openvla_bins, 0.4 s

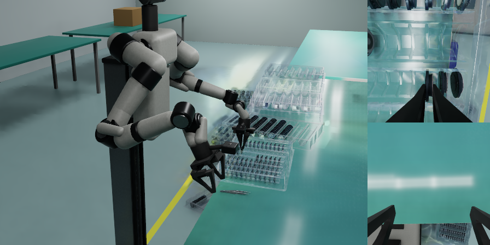R 101 181 1255, 43 89 15, -37 32 -87, 89. L 276 113 1964, -7 99 11, -95 -10 29, 9. Base. Camera 830, 0 -94 -34

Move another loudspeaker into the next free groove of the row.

128 128 128 128 128 128 254 131 134 130 128 129 129 12 128 128 128
